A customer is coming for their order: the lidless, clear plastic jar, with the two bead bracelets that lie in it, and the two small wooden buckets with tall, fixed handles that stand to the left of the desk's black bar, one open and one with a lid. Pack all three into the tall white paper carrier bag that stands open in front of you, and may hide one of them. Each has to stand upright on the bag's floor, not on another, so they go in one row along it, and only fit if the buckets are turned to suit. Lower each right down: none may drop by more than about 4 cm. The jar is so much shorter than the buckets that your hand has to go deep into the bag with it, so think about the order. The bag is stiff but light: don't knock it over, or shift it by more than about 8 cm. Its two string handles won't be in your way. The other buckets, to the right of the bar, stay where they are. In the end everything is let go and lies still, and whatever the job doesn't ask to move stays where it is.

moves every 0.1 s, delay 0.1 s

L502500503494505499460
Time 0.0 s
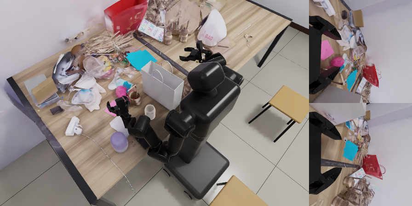C557 R551769542415527545547501588095e631797456 L436767432454525585588503547095e519797350

L504501506488510498460
L510497508483515500460
L516498509480518501460
L524498508479519503472
L531499507479520504482
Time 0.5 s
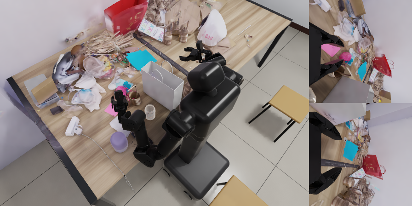C557 R551769542415527545547501588095e631797456 L444768435478552583598512518038e495783340

L538500505480522506492
L541500502480522507500
L545501500480522508500
L546501499481523509500
L549504496482523509500
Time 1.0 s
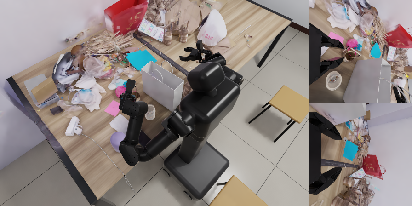C557 R551769542415527545547501588095e631797456 L466769436501578563594521472030e475758335

L549505494482523509500
L548507490481523509500
L546508488481523510500
L541511485481522510500
L538513483480521510500
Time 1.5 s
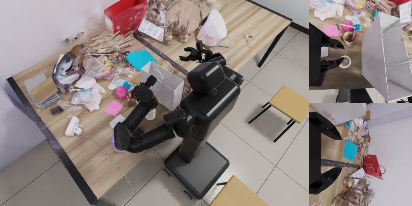C557 R551769542415527545547501588095e631797456 L491774430508595530570516430030e464735344

L528514482482518509500
L521515481484515508500
L513514483487511506500
L508512486489509505500
L503506493494504502500e501484509
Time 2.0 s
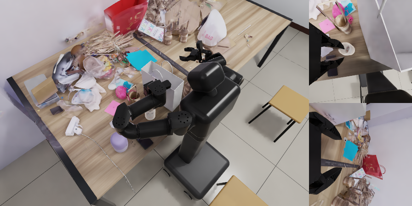C557 R551769542415527545547501588095e631797456 L502781421501600502549501413030e462722358

L500501498e501491503
L497497503
hold
hold
hold
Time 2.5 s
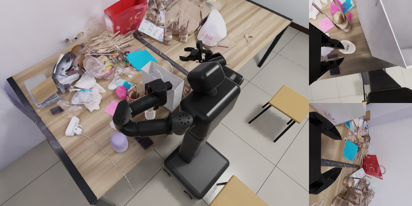C557 R551769542415527545547501588095e631797456 L502782421500600500548500412030e462719359

L494509498
L488518496
L490527495
L495530497
L500526497
L501520497
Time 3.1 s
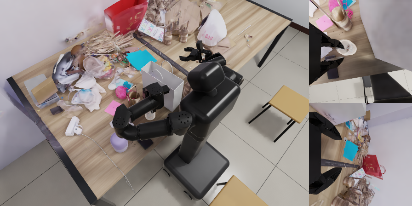C557 R551769542415527545547501588095e631797456 L498792420500600501548501413030e462723354

L501511498499500500470
L501504499499500500470
L500501500500500500479
hold
hold
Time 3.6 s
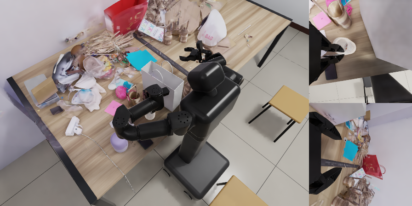C557 R551769542415527545547501588095e631797456 L498796420500600500549500413005e462725355

hold
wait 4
L500489501
L500479502
L497466508
L495459510
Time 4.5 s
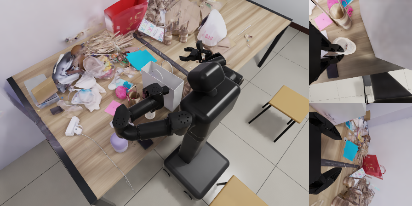C557 R551769542415527545547501588095e631797456 L498789420501600499549498413005e462721355

L492451517
L491446520
L490441523
L490439524e510456508
L491439526e513455509
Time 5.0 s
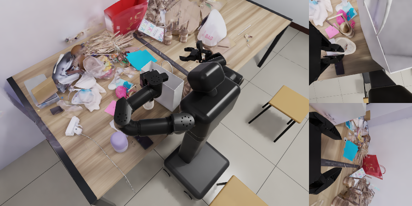C557 R551769542415527545547501588095e631797456 L495766427501600498548498412005e464708358

L489438528502500502496
L492440527
L494441528
L499443531
L502444533e526460523
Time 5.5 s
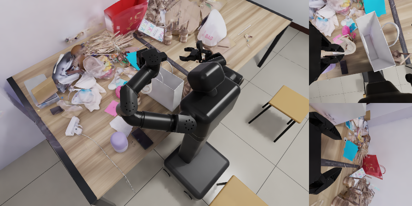C557 R551769542415527545547501588095e631797456 L492736441500600499547499412005e471690366

L511454540501501501496e530462531
L516462547
L521483547
L521497545
L518506540500501499496e525493534
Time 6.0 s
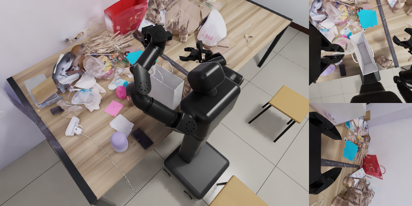C557 R551769542415527545547501588095e631797456 L499719463499600500546501411005e484677384

L515508534e524493527
L508504526
L507503520
L504503511
L501501504e505496502
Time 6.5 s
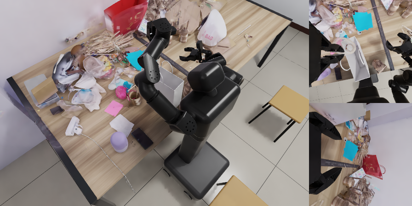C557 R551769542415527545547501588095e631797456 L505723477500600500546500411005e492676397

Le504495499
L499497500
L501498500
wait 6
L500509499499500500496
L499518499498501499496
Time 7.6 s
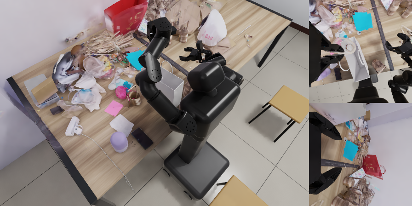C557 R551769542415527545547501588095e631797456 L506723478500600500546500411005e493676397

L499529499
L498534499e493507500
L500541498e491510501
L498546498
L500553498
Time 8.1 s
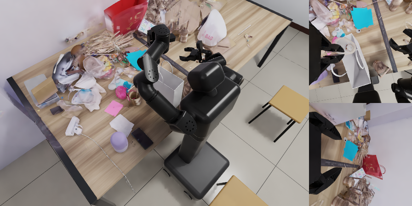C557 R551769542415527545547501588095e631797456 L505741478500600500545500411005e489681399

L501555497
L499556499
L498556501
L496554503e486538512
L495551505e488539512
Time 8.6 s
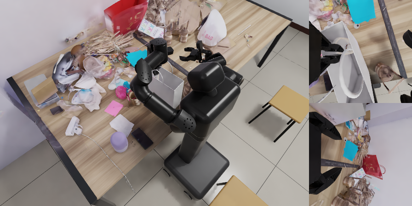C557 R551769542415527545547501588095e631797456 L503767480499600500545500411005e483694403

L498548504
L497544504
L498540503
L499536501
L500528500
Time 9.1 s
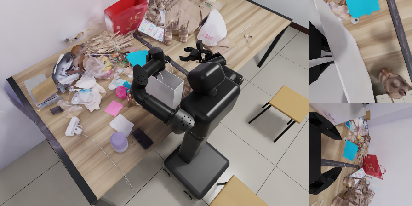C557 R551769542415527545547501588095e631797456 L502786482500600499545499411005e480706407

L501522499e497521502
L501513500e497515501
L502507498
hold
hold
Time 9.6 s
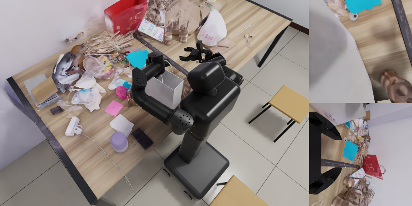C557 R551769542415527545547501588095e631797456 L502794482500600499545499411005e480713408

L501501499500500500516
L501500499500500500516
L500500499500500500513
L500501500500500500505
hold
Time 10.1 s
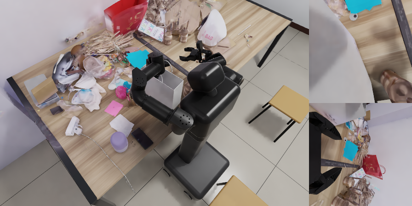C557 R551769542415527545547501588095e631797456 L502793482500600499545499411019e480713408

hold
hold
hold
R507500492499494495460 L500485500
R513501484498489489460 L500469500
R521496479500485485460 L499452502
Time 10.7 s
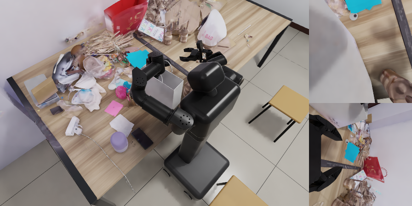C557 R553770540414532539542501591082e635794459 L502791481501600498545498411019e480711407

R522494473501480483467 L499445501
R524491472504479481483 L498438502
R523490469505478481491 L498435502e506473492
R522488467506477482500 L498434503e508474493
R521487467508476483500 L499436502
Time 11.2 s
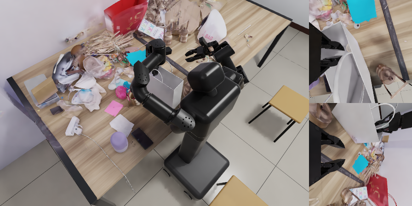C557 R565765522421561505498488599041e659774478 L502759481501600497545497411019e483696404

R518488466509476484500 L491439499
R516489466508476484500 L483443496501499500500
R514490466509476485500e519455515 L472471491501498499500
R513490467510476485500e516454514 L464497489502498499500
R511492467510476485500 L470514489e488500482
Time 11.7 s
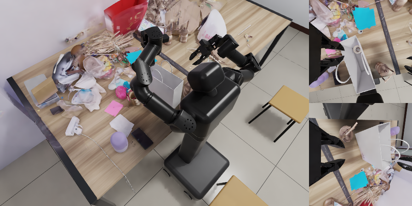C557 R572760505441579486454481587041e670754486 L495739479502600499545498411019e484687399

R508493467510475485500 L481519492500499499500e493499488
R505496467510475485500 L490509494
R504498468511476485500e495445518 L496502497
R502502469512477485500e491435517
R499505471513477484500
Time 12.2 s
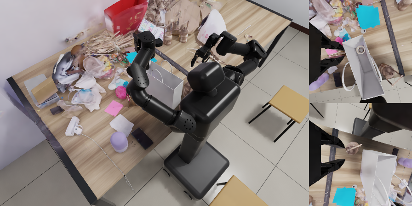C557 R575757487472595483417485554041e670729495 L488745476503600499546498411019e481687394

R498508474512480485500 Le505492499
R497508478511483487500 Le506491499
R496508483509487490500 L498497500
R496507488507490492500e474450495
R499504494504495496500e487471494
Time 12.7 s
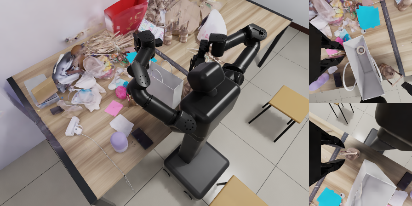C557 R574761476497600496403498524041e658698499 L487744476502600500546498411019e481686393

hold
hold
hold
hold
hold
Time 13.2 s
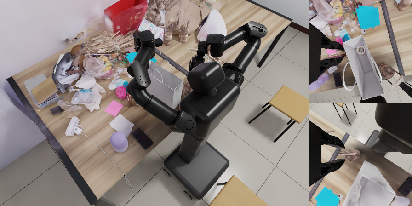C557 R574762475500600499402500522041e654692498 L488744476503600499546498411019e482685393

hold
R499510500500499500500
R498520500
R501525498
R502525499
R502521499
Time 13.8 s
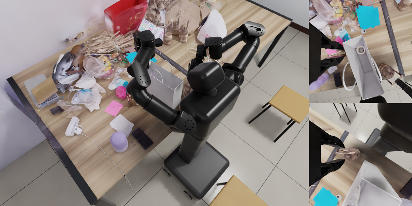C557 R572769475499600499402499521041e653692499 L488744476503600499546498411019e482685393

R502516498
R501509499500499499460
R502503499500499499460
R501501499499499499471
R501500499499500500490
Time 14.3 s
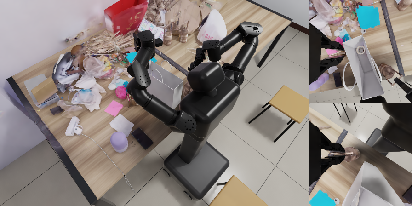C557 R573774475500600499402500520009e651693501 L488744476503600499546498411019e482685393

R500500500500500500493
R501501499500500500493e499496498
R500500499500500500493
R500500500
hold
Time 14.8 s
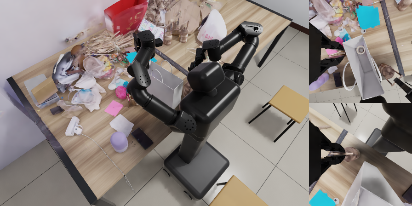C557 R573774475499600499402500521008e651692500 L488744476503600499546498411019e482685393

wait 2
R500490500
R500480500500499500493
R494467503501497501493
R492461504500497501493
R488453506501497502493
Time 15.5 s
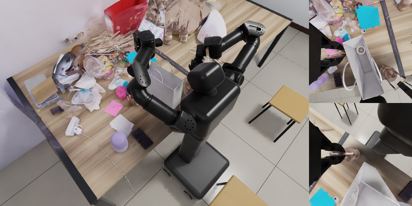C557 R573765475502600498402502518008e653691498 L488744476503600499546498411019e482685393

R486448506501497502493
R484443508501496502493
R483440508501496502493
R482439508501497502493
R483439507501496502493
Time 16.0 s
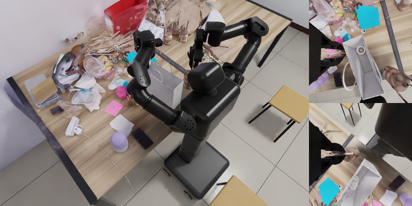C557 R567738477501600498401502511008e651683494 L488744476503600499546498411019e482685393

R483440505501496502493e487472483
R482440504501496502493e484470480
R481441501501496501493
R478442495501495501493
R468456482501491502493
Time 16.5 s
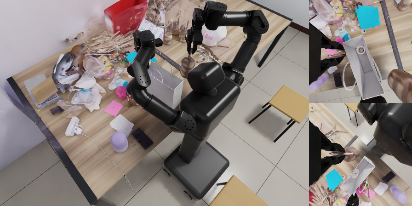C557 R559709478501600499400501502008e641670487 L488744476503600499546498411019e482685393

R460470472500488502493
R460488469500487500493e462478479
R462498470500488500493e465481479
R468503477500491500493
R472504479500492501493
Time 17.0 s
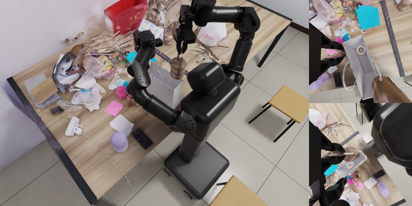C557 R541699464501600499402501481008e623659478 L488744476503600499546498411019e482685393

R478505483500494501493
R483504486500495500493
R491501493e492495491
R497499497e499496492
R499498502
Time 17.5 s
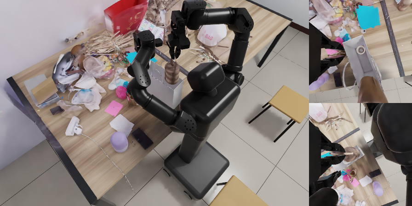C557 R532701458501600499404501473008e614658475 L488744476503600499546498411019e482685393

hold
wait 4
R500507499
R499515499
R501522501
R501524501
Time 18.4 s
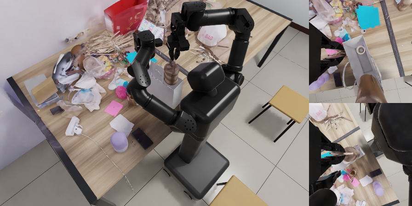C557 R531705457500600499404500473008e615657475 L488744476503600499546498411019e482685393

R502531501
R502536501e504500501
R503540501e502501501
R503541501
R503543501
